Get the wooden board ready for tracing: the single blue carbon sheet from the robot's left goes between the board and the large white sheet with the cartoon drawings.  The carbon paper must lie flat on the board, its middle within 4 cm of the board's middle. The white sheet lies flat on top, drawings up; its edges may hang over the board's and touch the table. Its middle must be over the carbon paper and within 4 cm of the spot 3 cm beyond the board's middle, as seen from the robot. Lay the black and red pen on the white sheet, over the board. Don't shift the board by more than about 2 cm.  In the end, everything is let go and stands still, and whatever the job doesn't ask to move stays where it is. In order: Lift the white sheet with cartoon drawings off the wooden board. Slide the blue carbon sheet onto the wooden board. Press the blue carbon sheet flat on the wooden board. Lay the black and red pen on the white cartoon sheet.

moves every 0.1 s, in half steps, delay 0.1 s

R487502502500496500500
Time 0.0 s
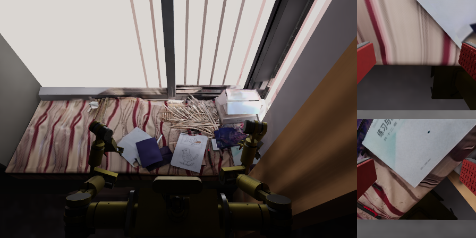C555 R610810394502600507569503428085e587781348 L396813392503600500600497502085e383784347

R475502505498494499500 L496502499
R443508511498488499491 L496502499
R415512516497480500491
R394516519497474500485e471504491
R384520521496472499492e477504490
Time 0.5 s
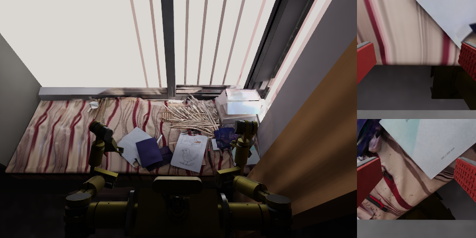C555 R596813397500600506577503437074e580781346 L396813392503600500600497502085e383784347

R384522521496472499488
R381520521496472499492
R381520521496472499487
R385520523497472497493
R398516520497474497490
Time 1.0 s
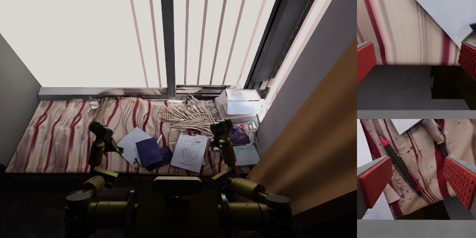C555 R563820403499600502591502459055e575780346 L396813392502600500600497502085e383784347

R411514518497476497494
R440508514500484497494
R468502509500492497500
R488498505e515488516
R502498504e516494512
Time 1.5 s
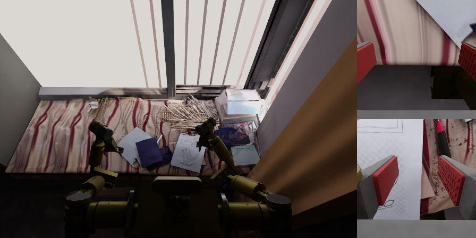C555 R544823405498600499596501474045e575776350 L396813392502600500600498502085e383784347

R509498505
R506496502
R506496502
R506496502
R504498501
hold
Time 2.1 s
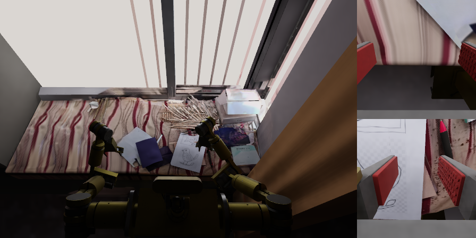C555 R543823406499600499596501474045e576775351 L396813392502600500600498502085e383784347

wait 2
R503514500
R506530500
R508544497
R508550497e545520500
R505540497e552510508
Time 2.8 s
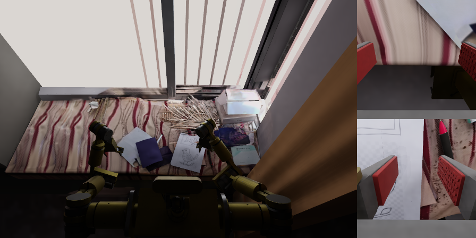C555 R544829406499600500596501473045e578778350 L396813392502600500600498502085e383784347

R508528499
R503514500501500498460
R501504498500500500460
R500500500500500500467e509498505
R500500500500500500487
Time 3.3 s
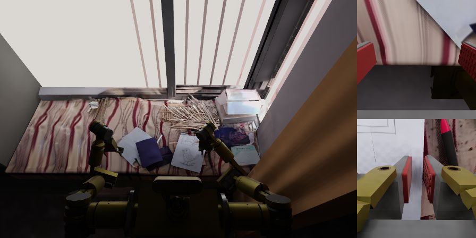C555 R545834406499600500596501473011e585779351 L396813392502600500600498502085e383784347

R502500501500500500492
R500500500500500500492
R500500500500500500492
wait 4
R496488502
R492476501
R482450506502502501492
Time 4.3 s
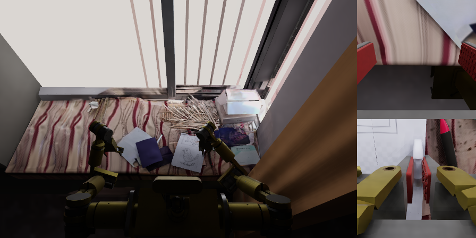C555 R545833406499600500596500473009e585778352 L396813392502600500600498502085e383784347

R474428509500504503492e503450537
R464406514502510507492e503436545 Le483496498
R466392521505514507492 Le479494500
R459388520506514508492 L507500504
R456386517505514510492 L522502508500496500500
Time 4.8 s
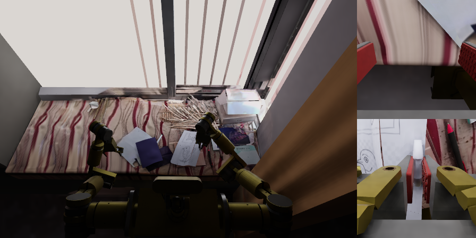C555 R537811409495600502594505465009e582764360 L395813392502600500600498502085e382783347

R456386517505514510492e488416532 L551504515500492500492
R456386517505514510492e495410533 L572506520500492500492
R466398524505514510492 L594510529500490500487e543488521
R465412525505516510492 L607510532500488500494e550484525
R473446537508532507492 L610510532500488500491
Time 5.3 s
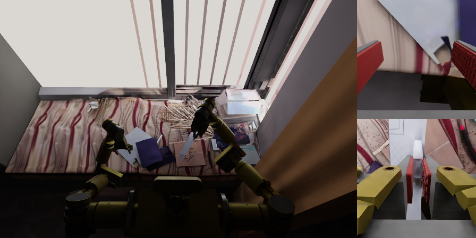C555 R527783414487599507587515453008e577745366 L413815398502600501599498511072e392782351

R479474548509548505492e505464510 L612510533500486500494
R486496556508556507492e513474509 L612512533499486502489
R496506565509558505492 L613512531498488499494
R492510564509558505492 L611510530498488499490e543458527
R488510563509558505492 L610510532500486500494e539450531
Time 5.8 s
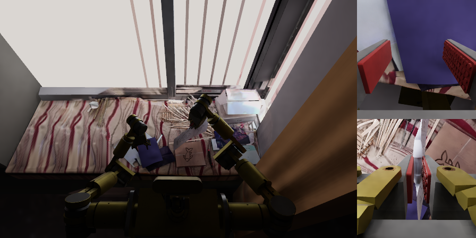C555 R522779428487597521553524419009e576737367 L442818407501600501597498523057e410775356

R490510555509552505492e497466503 L590508527499488502492
R494506553507548504492 L581508522499490502500
R499504538504534501492 L556506514500492500495
R500502521504520501492 L534504506e491470519
R499500510503508500492 L514504502e479478519
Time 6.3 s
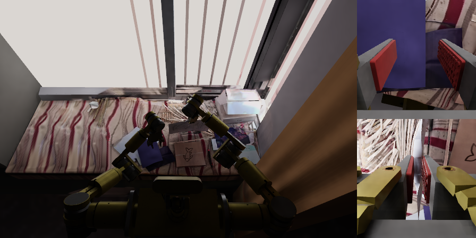C555 R520781441494595530514531406009e573730367 L464819413501600501595499531046e421765361

Re506490502 L496504502
L498504499
L500504497
L500504497
L500504497
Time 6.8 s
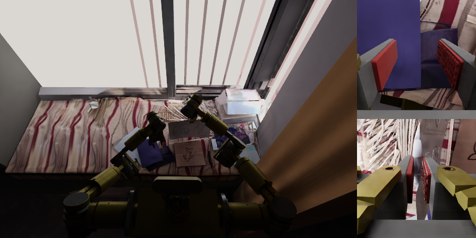C555 R519781442495595531513531406009e573728368 L464819414500600501595499531046e419763363

hold
hold
hold
hold
hold
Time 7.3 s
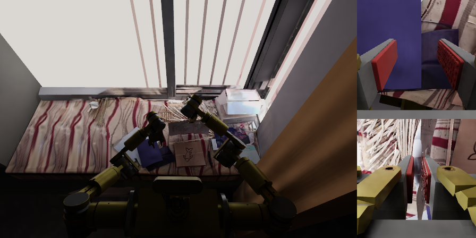C555 R519781442495595531513531406009e573728368 L464820414501600501595499532046e418763363

hold
hold
hold
hold
hold
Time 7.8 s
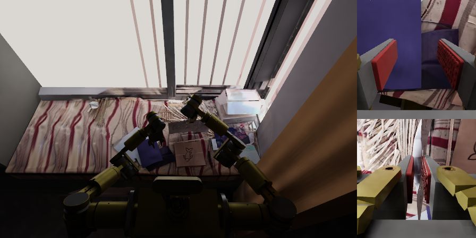C555 R519781442495595531513531406009e573728368 L464820414501600501595499532046e418763363

hold
hold
hold
hold
hold
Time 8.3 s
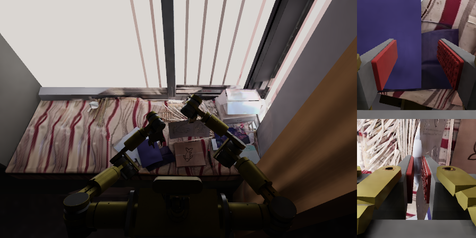C555 R519781442495595531513531406009e573728368 L464820414501600501595499532046e418763363

hold
hold
hold
hold
hold
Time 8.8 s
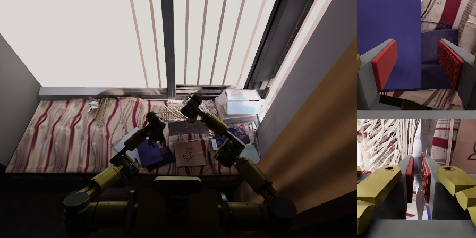C555 R519781442495595531513531406009e573728368 L464820414501600501595499532046e418763363

hold
hold
hold
hold
hold
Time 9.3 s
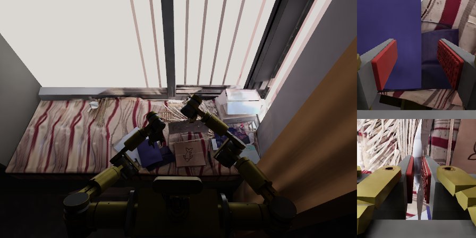C555 R519781442495595531513531406009e573728368 L464820414501600501595499532046e418763363

hold
hold
hold
hold
hold
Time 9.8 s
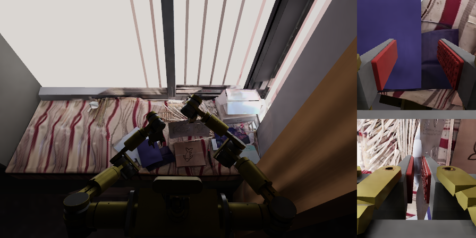C555 R519781442495595531513531406009e573728368 L464820414501600501595499532046e418763363

hold
hold
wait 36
L500510500500498500500
L500520500
L501538498498496499500
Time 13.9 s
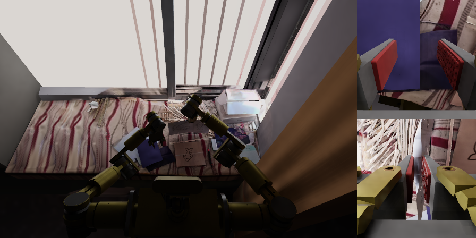C555 R519781442495595531513531406009e573728368 L465820414501600501595499533046e418763363

L503554500498494499500e475508502
L498548499e471502506
L493534502
L497526500
L500520497
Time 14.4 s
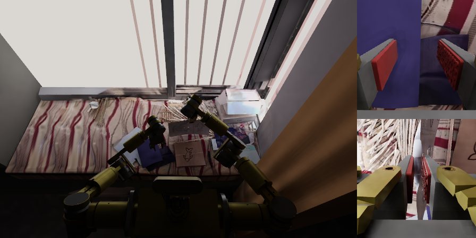C555 R519781442495595531513531406009e573728368 L465831414502600500593498535046e414765363

L500510500500500500460e489492506
L500502500500500500460e488490508
L496500502500500500467
L500500500500500500487
L500500500500500500493
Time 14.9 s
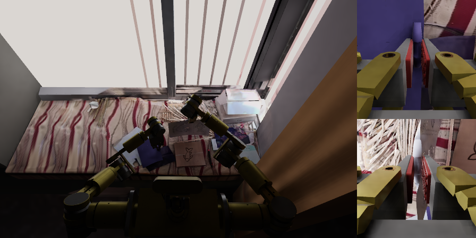C555 R519781442495595531513531406009e573728368 L465833414501600500593498535008e412765363

L500500500500500500493
L500500500500500500493
hold
hold
hold
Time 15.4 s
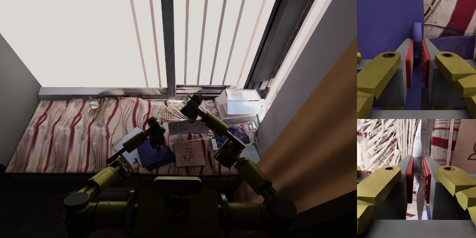C555 R519781442495595531513531406009e573728368 L465833414501600500593498535008e412765363

hold
hold
hold
hold
hold
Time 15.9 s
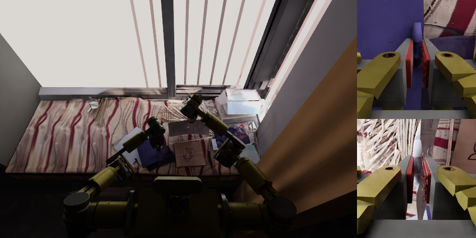C555 R519781442495595531513531406009e573728368 L465833414501600500593498535008e412765363

R496500505502500501492 L504486498
R496500510504500501492 L508474499
R494500513504500501492 L523456498
R493500515504500501492e516484506 L531442498e517452520
R492500512507500501492e520482507 L566460494502508489493e509470513
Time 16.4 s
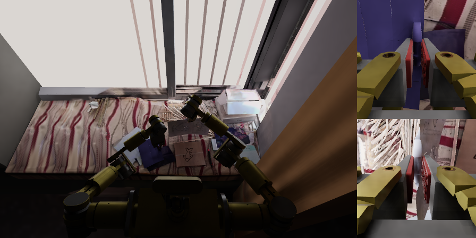C555 R517781444494594533513534407009e574728368 L468827413501600500593499536008e415762364

R500498516508500499492 L594482492507516477493
R494500516 L614496485506520471493
R493500515504500501492 L624502482505520470493
R494500513507500501492 L626504482506520468493
R494502510 L622506481508520470493e512512492
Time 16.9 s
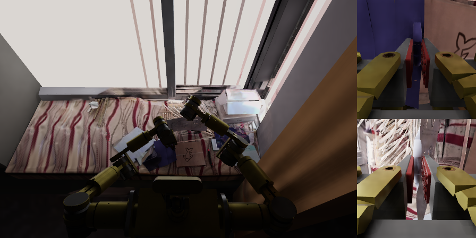C555 R516780448493592539512539409009e576726369 L495823411524597503595475520008e419762363

R496500505 L619508481506520471493e511508494
R499498502 L611508485506522471493
L593518490503512479493
L572526493499502489493
L562530498499500492493
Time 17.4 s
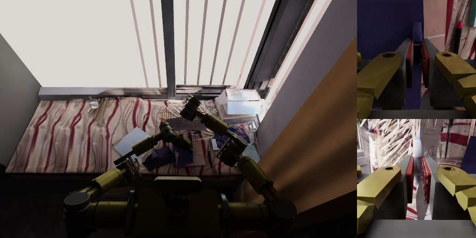C555 R516781449494592540512540409009e576726368 L525825407548588502588452504008e424765360

Re509496502 L558532500501500490493
Re510494504 L544526498501500493493e514492499
L531520498500500494493e510488504
L513510503
hold
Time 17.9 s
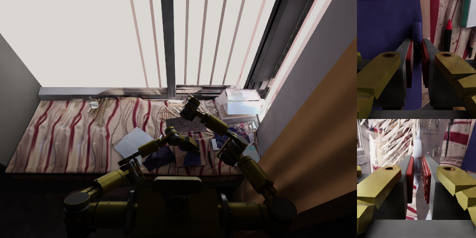C555 R515780449493591540513541409009e576725369 L536832408553584503584446504008e429764359

hold
hold
hold
hold
hold
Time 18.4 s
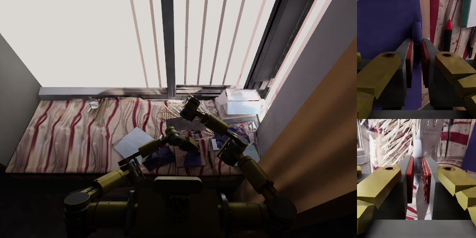C555 R515781449493591540513541409009e576725369 L537832407554584503584446504008e430764359

hold
hold
hold
hold
hold
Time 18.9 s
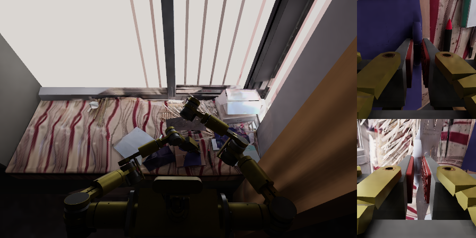C555 R515781449493591540513541409009e576725369 L537832407554584503584446504008e430764359

hold
hold
hold
hold
hold
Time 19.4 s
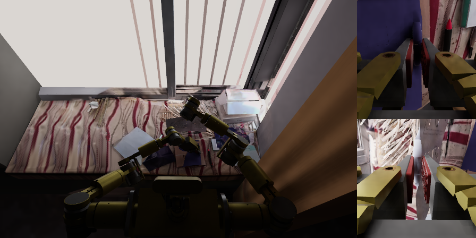C555 R515781449493591540513541409009e576725369 L537832407554584503584446504008e430764359

hold
hold
hold
hold
hold
